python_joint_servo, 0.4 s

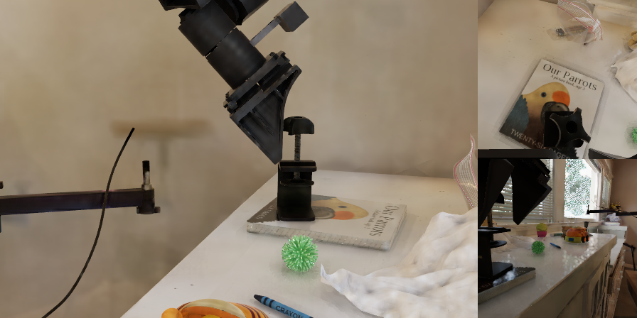R joints 39 130 118 -43 24 29, 459 303 103, 67 2 -74, 3 -100 0, 74. Camera 421 -465 253, 0 98 -21, 100 0 0
arm.servo_j([0.675, 2.262, 2.065, -0.752, 0.419, 0.508])
arm.gripper.move(0.074)

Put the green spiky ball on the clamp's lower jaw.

arm.servo_j([0.599, 1.989, 1.833, -0.702, 0.238, 0.253])
